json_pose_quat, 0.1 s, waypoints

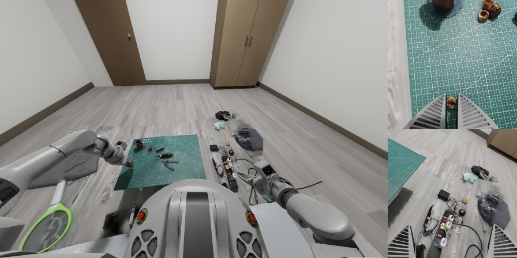R 340 -269 243, 78 -1 -63, 32 -86 40, 119. L 451 465 42, 25 -1 -97, -1 -100 1, 15. Base. Camera 44 23 756, 75 0 -66, 1 -100 2
{"right": {"position": [0.340, -0.269, 0.243], "rotation": [0.116, 0.871, 0.237, 0.414], "gripper": 0.119}, "left": {"position": [0.451, 0.465, 0.042], "rotation": [0.004, 0.992, -0.007, 0.126], "gripper": 0.015}, "base": [0.000, 0.000, 0.000]}

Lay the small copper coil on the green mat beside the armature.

{"left": {"position": [0.459, 0.467, 0.070], "rotation": [-0.002, 0.992, -0.008, 0.126], "gripper": 0.010}}
